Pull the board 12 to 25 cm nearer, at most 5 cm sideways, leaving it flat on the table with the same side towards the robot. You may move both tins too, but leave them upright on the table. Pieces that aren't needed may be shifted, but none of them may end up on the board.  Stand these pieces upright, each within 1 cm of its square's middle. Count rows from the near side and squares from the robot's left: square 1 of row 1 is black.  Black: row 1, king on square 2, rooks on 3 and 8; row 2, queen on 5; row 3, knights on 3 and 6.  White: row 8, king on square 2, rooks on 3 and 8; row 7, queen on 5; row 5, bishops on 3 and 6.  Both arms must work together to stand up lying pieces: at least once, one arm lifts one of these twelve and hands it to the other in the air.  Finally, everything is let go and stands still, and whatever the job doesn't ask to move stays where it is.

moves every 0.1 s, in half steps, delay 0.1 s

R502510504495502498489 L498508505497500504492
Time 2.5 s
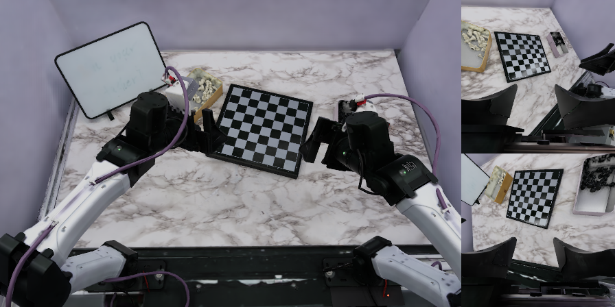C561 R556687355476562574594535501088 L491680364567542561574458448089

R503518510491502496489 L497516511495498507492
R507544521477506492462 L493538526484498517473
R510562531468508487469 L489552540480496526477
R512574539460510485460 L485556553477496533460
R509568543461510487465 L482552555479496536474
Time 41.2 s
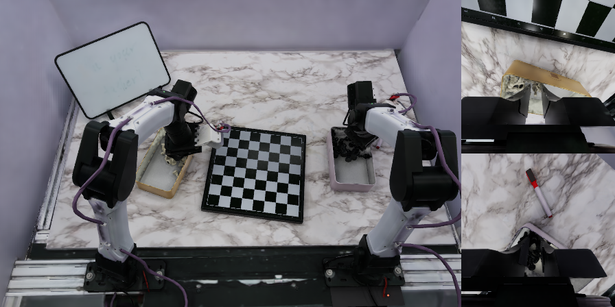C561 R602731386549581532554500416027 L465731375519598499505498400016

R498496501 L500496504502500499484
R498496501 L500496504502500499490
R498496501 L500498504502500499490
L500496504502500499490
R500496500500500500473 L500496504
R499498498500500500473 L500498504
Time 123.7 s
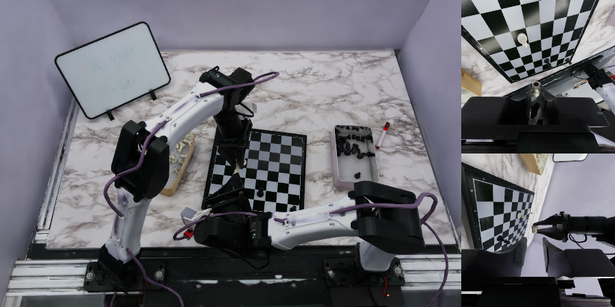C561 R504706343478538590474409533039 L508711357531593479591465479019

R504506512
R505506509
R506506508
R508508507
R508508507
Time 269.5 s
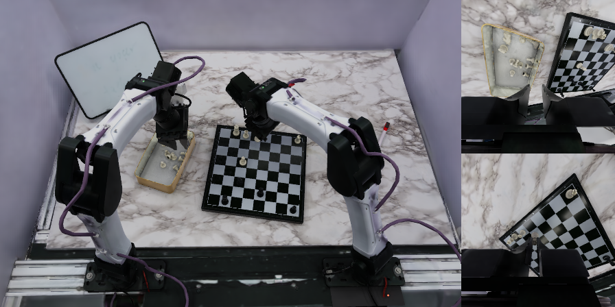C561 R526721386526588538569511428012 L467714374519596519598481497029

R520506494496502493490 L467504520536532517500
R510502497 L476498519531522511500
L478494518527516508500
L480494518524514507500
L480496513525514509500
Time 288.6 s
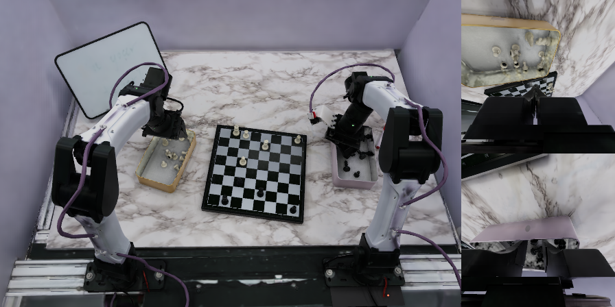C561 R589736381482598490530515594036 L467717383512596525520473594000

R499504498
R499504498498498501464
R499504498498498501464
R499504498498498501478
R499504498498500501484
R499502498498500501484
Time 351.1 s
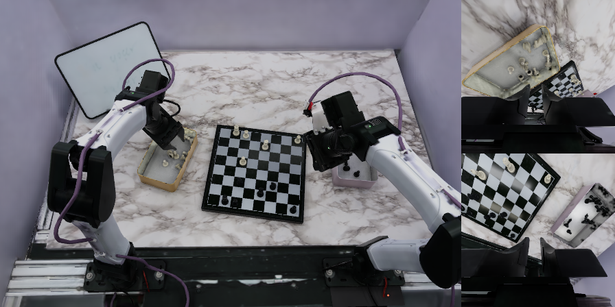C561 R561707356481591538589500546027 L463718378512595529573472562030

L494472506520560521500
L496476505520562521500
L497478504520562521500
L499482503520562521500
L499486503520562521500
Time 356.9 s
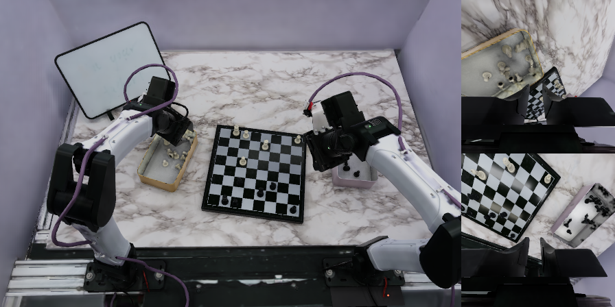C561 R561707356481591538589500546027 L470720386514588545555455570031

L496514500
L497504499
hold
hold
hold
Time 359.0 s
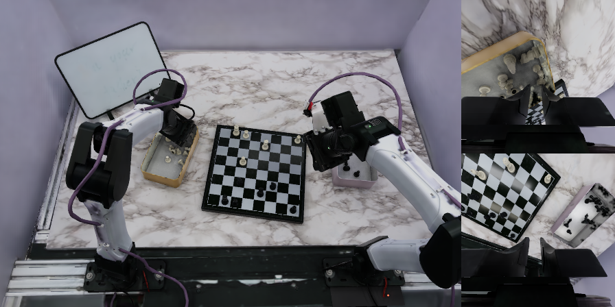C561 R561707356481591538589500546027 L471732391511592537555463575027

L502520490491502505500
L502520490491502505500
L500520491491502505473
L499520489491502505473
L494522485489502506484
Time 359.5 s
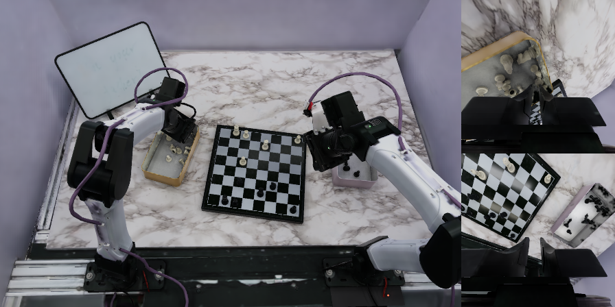C561 R561707356481591538589500546027 L473732393513591539555461574008

L485528476486500508500
L485528476486500508500
L485528476486500508500
L485528476486500508500
L485528476486500508500
L485528476486500508500
L485528476486500508500
L485528476486500508500
L485528476486500508500
L485528476486500508500
L485528476486500508500
L485526476486500508525
L485528476486500508525
L486526478486500508522
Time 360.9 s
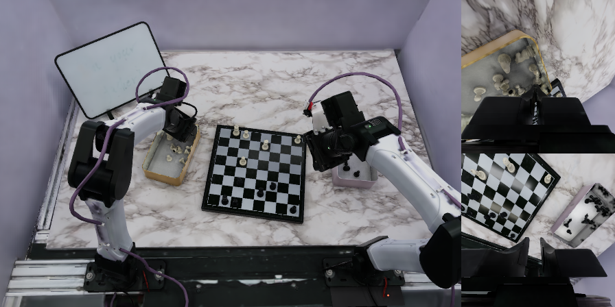C561 R561707356481591538589500546027 L473732393513591539555461574013

L489518483491500505500
L490516485491500505500
L490516485491500505500
L490516485491500505500
L484500479495500503500
L479482473499498503500
L472450469507498501500
L469420467514496497500
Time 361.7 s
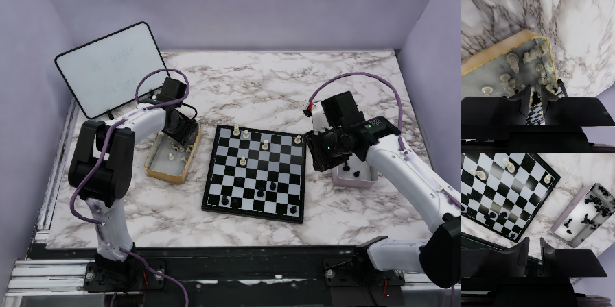C561 R561707356481591538589500546027 L472733391512592537555463575025

L473386478525496496500
L476360497535496493500
L494388497522494507500
L510432488504494520500
L524472481487492534506
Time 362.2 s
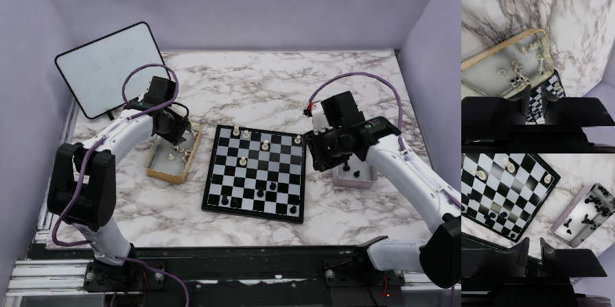C561 R561707356481591538589500546027 L468719386509589545554457573025

L537482480480490540507
L520486487486490530505
L505488484486486530500
L498484483488486529500
L504478491490486528500
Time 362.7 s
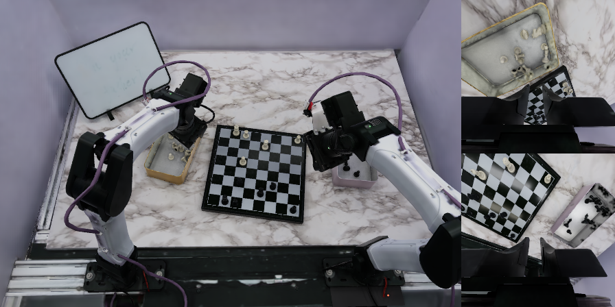C561 R561707356481591538589500546027 L475720382490594534560479577031

L508478494495492521500
L505480488493492517500
L500480491493492517500
L505478497496492518500
L511480494494494519500
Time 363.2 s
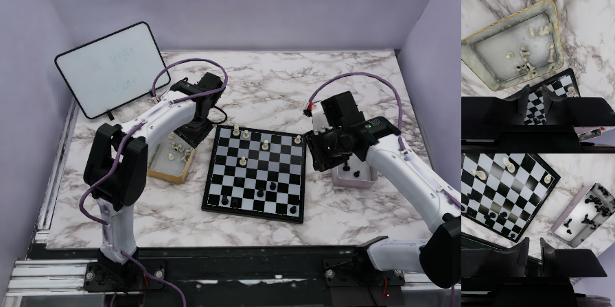C561 R561707356481591538589500546027 L478720381475593526559493581031

L510480488494494519500
L502476492496494514500
L495474496500494509500
L492474498503494505500
L494474501504496503500
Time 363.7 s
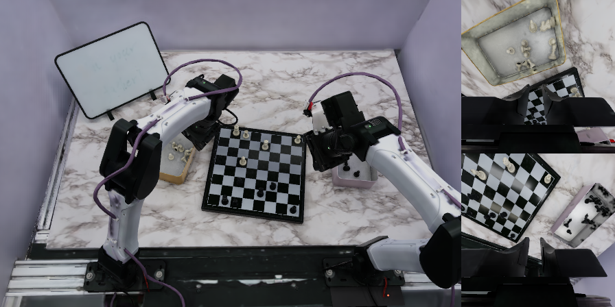C561 R561707356481591538589500546027 L479721379467592521558502582031

L496474505504496500500
L499474507506498499500
L499476507506498499500
L498482505
L499486503
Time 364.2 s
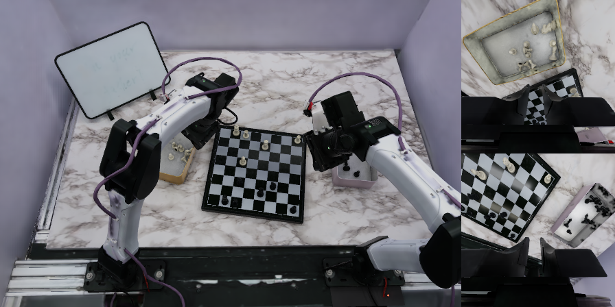C561 R561707356481591538589500546027 L479720380466592521557502582031

L501488502
L501490502
L501490502
L501490502
L501492502
L501492502
L501492502
L500496500
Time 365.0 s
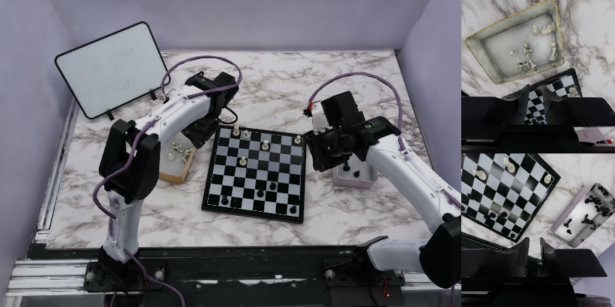C561 R561707356481591538589500546027 L479718380466591522556501583031

hold
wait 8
L499500507498498496500
L501498515498496492500
L501490536499492480512
L505482556499488469512
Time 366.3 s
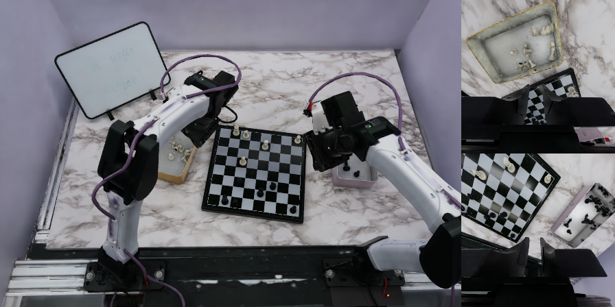C561 R561707356481591538589500546027 L479717381467592523556499583033

L505488574498484458517
L509502577495484453509
L517526575489486449506
L523538569487490450500
L528536553490494460500
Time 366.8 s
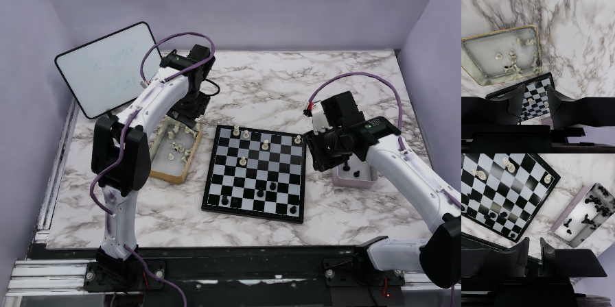C561 R561707356481591538589500546027 L476712395485596523542485589051

L528536544492496464500
L527532538495498469500
L525532539496496471500
L523534535495496473500
L513536529496496480500
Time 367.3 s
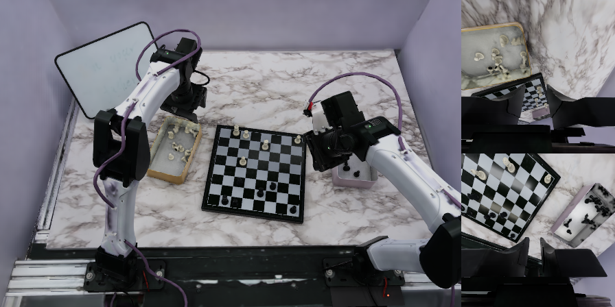C561 R561707356481591538589500546027 L477715402501598521535480592051

L510536524496498484500
L509536518498498488500
L509542513495498491500
L505548509494498492500
L504552503492498493500
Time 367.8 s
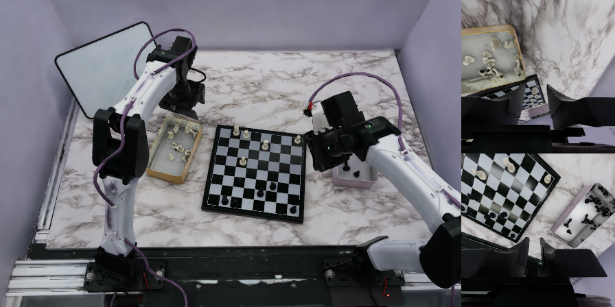C561 R561707356481591538589500546027 L477716405504597524532476592051

L503552501489498492500
L504546498489500492500
L507540501490500494500
L508540498490500494500
L508540498490500494500
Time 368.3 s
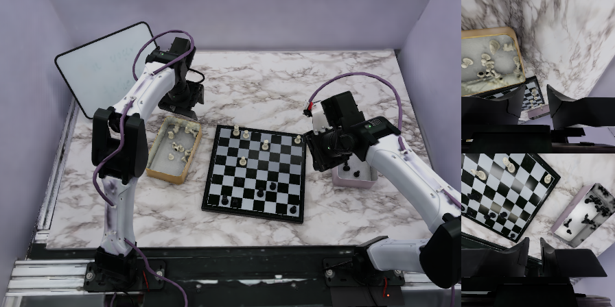C561 R561707356481591538589500546027 L476718406505597523531476592051

L508536498493500495500
L505522497495500496500
L504508498
L500500500
hold
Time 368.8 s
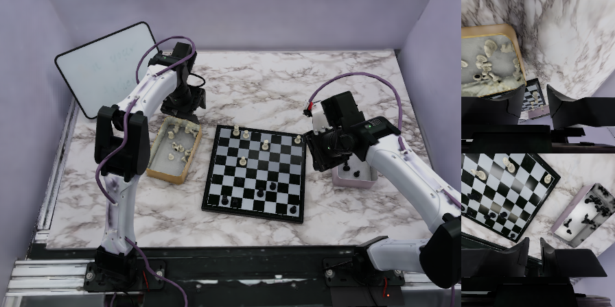C561 R561707356481591538589500546027 L477722405508598520531479593051

hold
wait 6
L491502500498498501500
L484510500496496502500
L487522500494496501500
L489534501490498503500
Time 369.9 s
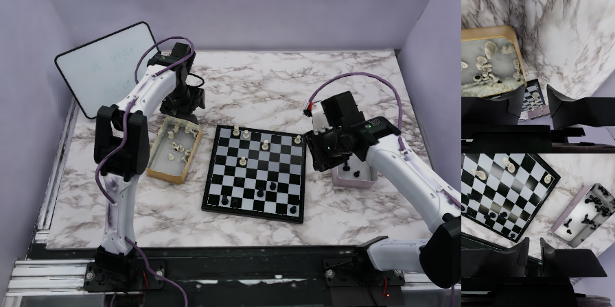C561 R561707356481591538589500546027 L476723406507598520530479593051

L499542503490500503500
L506546503490502503500
L507534505495502503500
L507518510496502502500
L507510512
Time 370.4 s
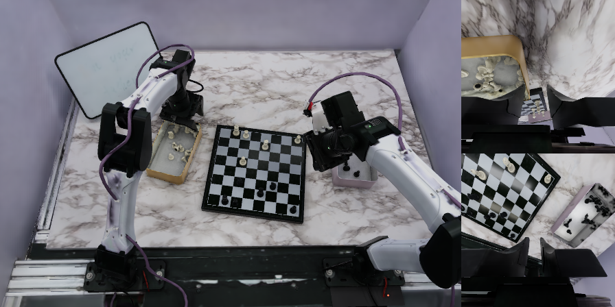C561 R561707356481591538589500546027 L475731405506599513530486594051

L507512512498500501500
L505516504
L505514504496500502500
L499512498
L494512494494500501500
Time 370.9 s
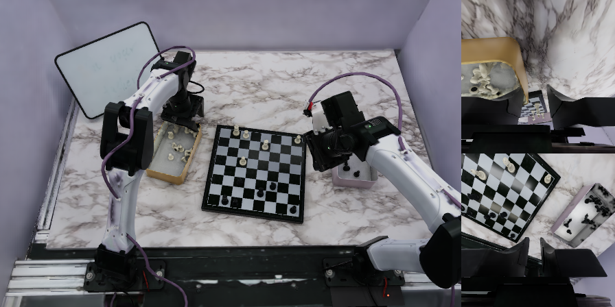C561 R561707356481591538589500546027 L475733405505599512530487595051

L492510489494500501500
L487510484492498502500
L483512482492498502500
L482508478492498502500
L482502480493498504500
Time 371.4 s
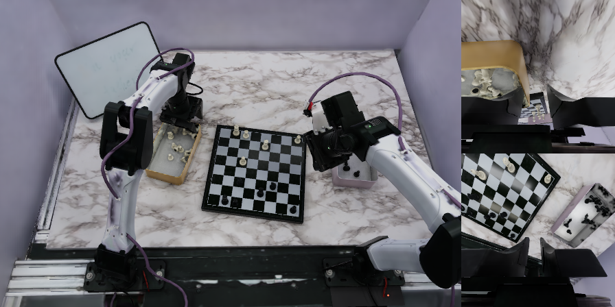C561 R561707356481591538589500546027 L474735404505599510529489595051

L485496481
L485496481
L487496484
L488494486
L489494488
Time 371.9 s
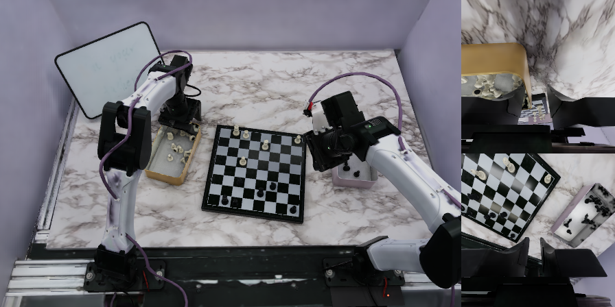C561 R561707356481591538589500546027 L473735403506599509528489595051

L489496488
L489496488
L489494488
L490494490
L491496491
L492494493
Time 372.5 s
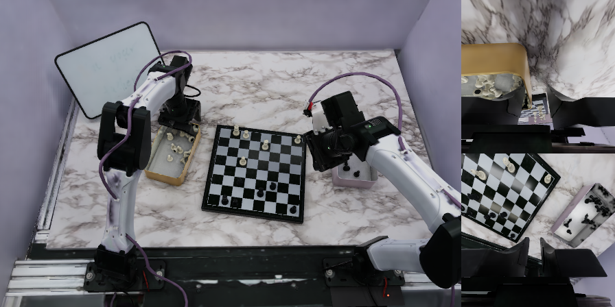C561 R561707356481591538589500546027 L473735403505599509528490596051

L493494495
L496494497
L499494503
L503494505
L504494507
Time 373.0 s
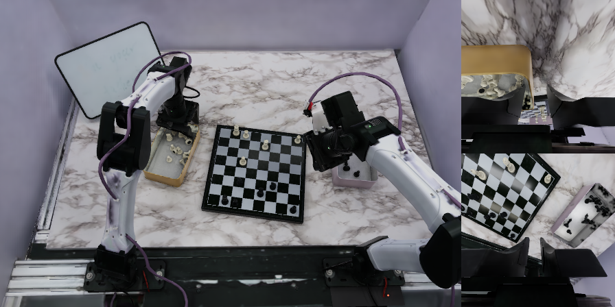C561 R561707356481591538589500546027 L471736401503600506528493596051

L504494507
L504494507
L504494507
L504494507
L504494507
L504494507
L504494507
L504494507
L503494505
L503494505
L502496504
L502496504
L502498504
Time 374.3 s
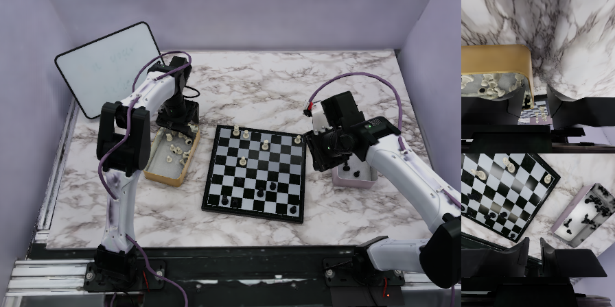C561 R561707356481591538589500546027 L471735401503600507528493596051

L505482504504500498500
L506466508507500496500
L506436508515500494500
L506412506520500494500
L508406498519502497500
L510416485515504503500
L516452466505512518488
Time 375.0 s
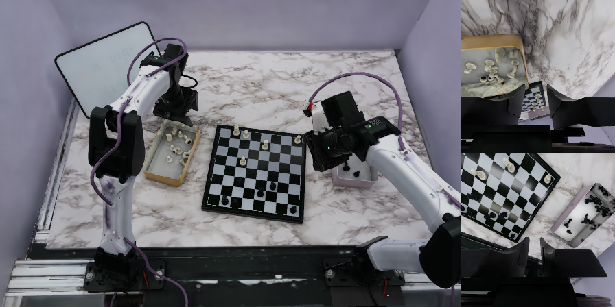C561 R561707356481591538589500546027 L472718403506598521528478594051

L520480453498516530488
L530500441492522540483
L529504439493524547491
L518506445496522548494
L507508453497518545500
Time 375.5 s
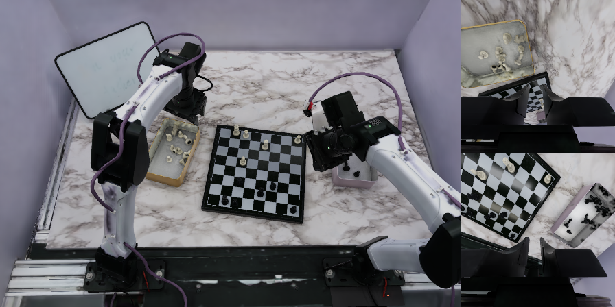C561 R561707356481591538589500546027 L479714395491597521543485589032

L500510462498514539500
L496512471497510533500
L497514477499508528500
L496516480498508526500
L499518480497508524500
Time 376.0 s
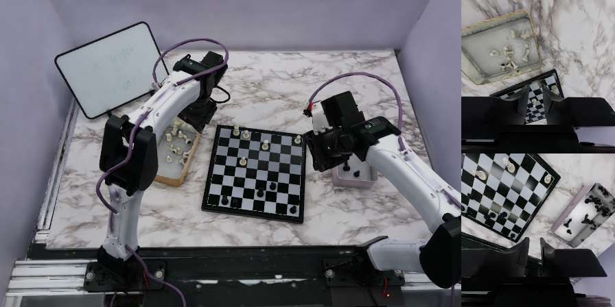C561 R561707356481591538589500546027 L481714390479595523551491585032

L499520478497508524500
L499524478495508525500
L497524481495506521500
L494526485496504518500
L492526489494500514500
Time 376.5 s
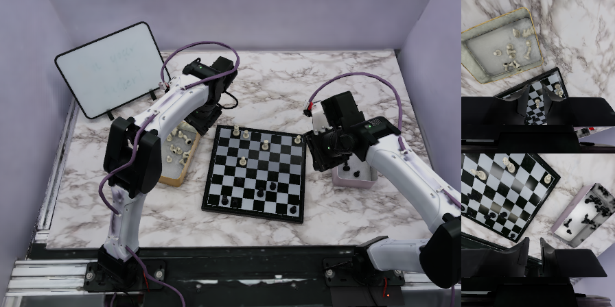C561 R561707356481591538589500546027 L482714388473593525556494583032

L490526490493500513500
L492526489493500513500
L493526490495500512500
L495526491494500510500
L496526493493500508500
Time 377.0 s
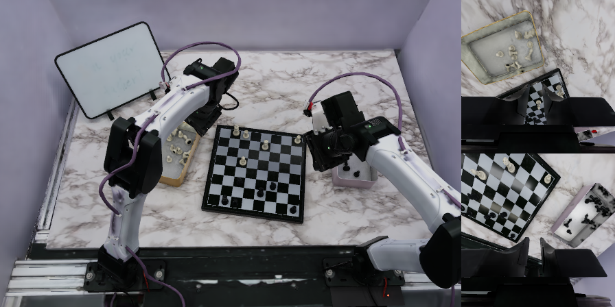C561 R561707356481591538589500546027 L482714387470592526556495582032

L496526493494500506500
L495518496496498505500
L496508497
hold
hold
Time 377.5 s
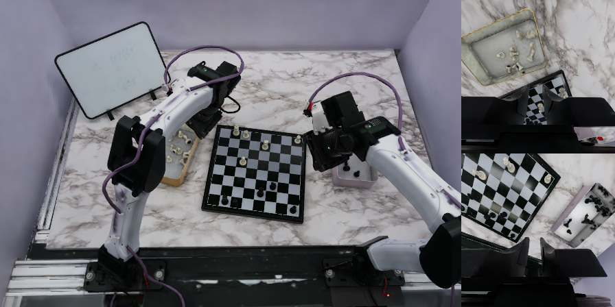C561 R561707356481591538589500546027 L481717387467592523556499583032

hold
hold
hold
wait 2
L487490505505510488500
L472482508508520477500
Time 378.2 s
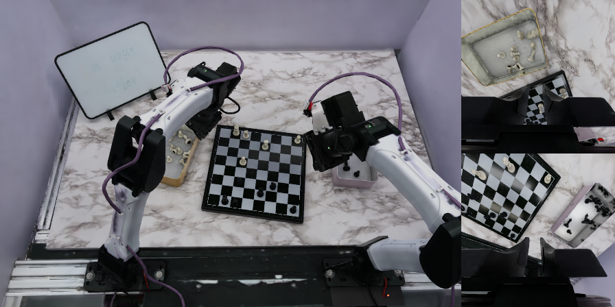C561 R561707356481591538589500546027 L481718386467592523556500583032

L460472514513528466500
L463444533523532454500
L470438545531536447500
L481450544531540447500
L487470539527544449500
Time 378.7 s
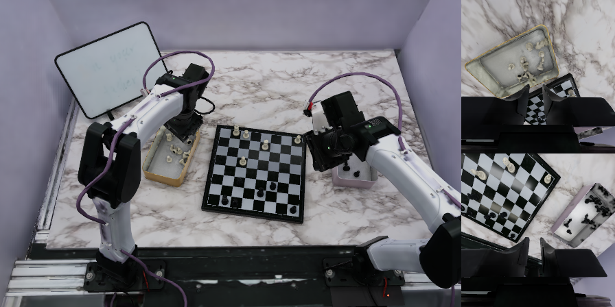C561 R561707356481591538589500546027 L469718384482595526564491576032

L490476541528544451500
L503472539527538461500
L509470538529536464500
L514468535528532467500
L514470531527530470500
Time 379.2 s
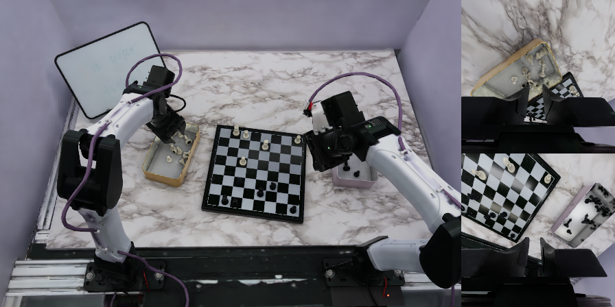C561 R561707356481591538589500546027 L462722386505595532571474566032

L515472528524524476500
L518470529524518481500
L523470526523516483500
L523474522519514485500
L523476522520512487500
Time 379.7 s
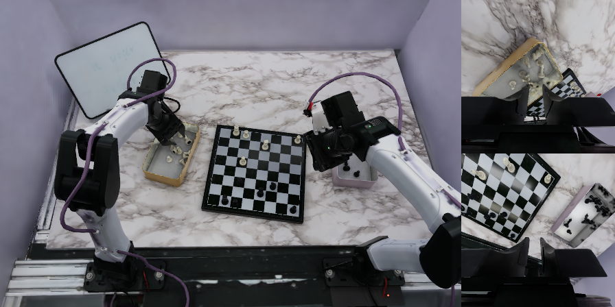C561 R561707356481591538589500546027 L463725386515593533574467559032

L521472523518510488500
L517470523518510488500
L515464524517508489500
L515464524517508489500
L516464521517508489500
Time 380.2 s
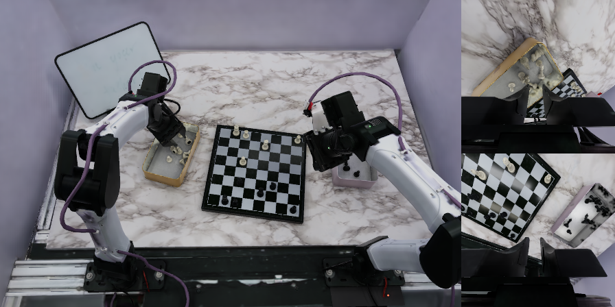C561 R561707356481591538589500546027 L463726387516593535574466558032

L514464522517508489500
L513466520515508490500
L509472513512506493500
L506482508507504496500
L502492504
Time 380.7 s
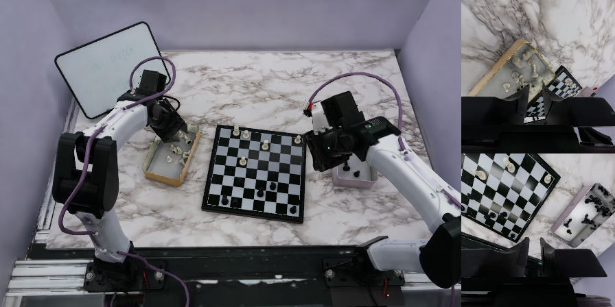C561 R561707356481591538589500546027 L465722389521589540575459552032

hold
hold
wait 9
L502508504498500501506
L506516506496500502506
L511526508494502501505
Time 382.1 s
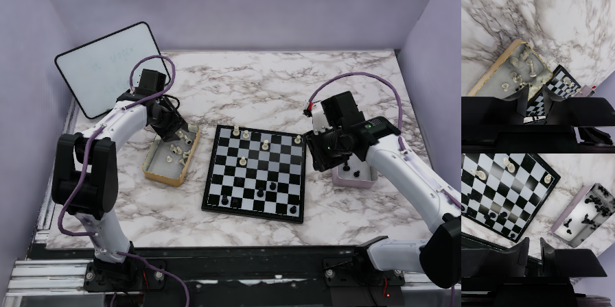C561 R561707356481591538589500546027 L466721389522589540575458551037

L515536510490502503500
L514546513488502504500
L515546510488502504500
L515540508490502503500
L516534505492502502500
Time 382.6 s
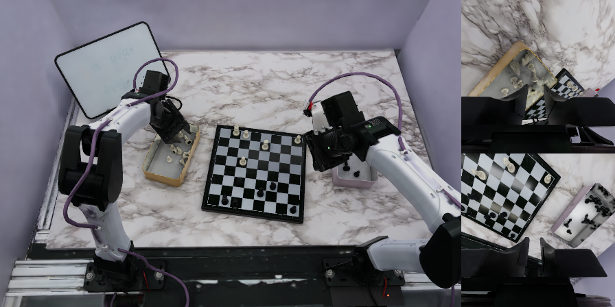C561 R561707356481591538589500546027 L466728390521591535575462554038

L516530505494502501500
L514526506494502501500
L514526506494502501500
L515524508495502503500
L515526503495502503500
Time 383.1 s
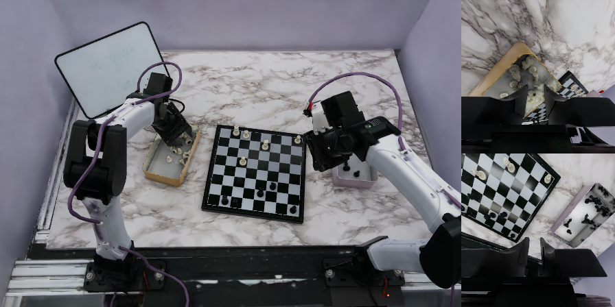C561 R561707356481591538589500546027 L467732390521593531576464554038

L515524503495502503500
L513518502
L509514504
L509510504
L509508504
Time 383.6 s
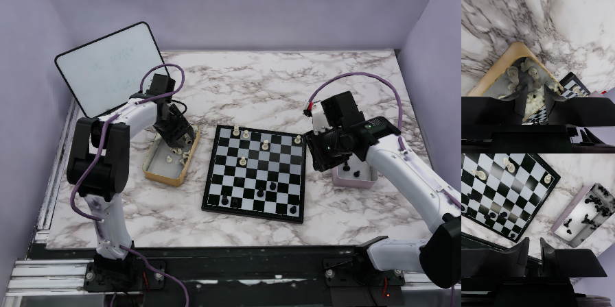C561 R561707356481591538589500546027 L468734390521593530577465554038

L509508504498500501462
L508508502498500501462
L504508500498500501476
L502506499498500501482
L499506498498500501482
